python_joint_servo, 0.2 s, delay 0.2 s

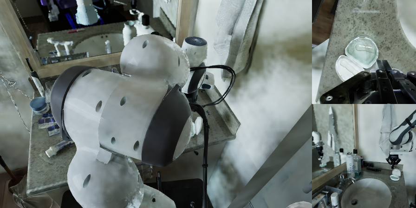R joints -30 -10 -2 -142 -1 133 29, 393 -240 122, 1 0 -100, 88 48 1, 5. Camera -196 -47 853, 66 -8 -75, -11 -99 1
arm.servo_j([-0.522, -0.169, -0.028, -2.478, -0.016, 2.329, 0.513])
arm.gripper.move(0.005)

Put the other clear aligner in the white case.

arm.servo_j([-0.533, -0.130, -0.015, -2.451, -0.022, 2.323, 0.528])
arm.gripper.move(0.000)
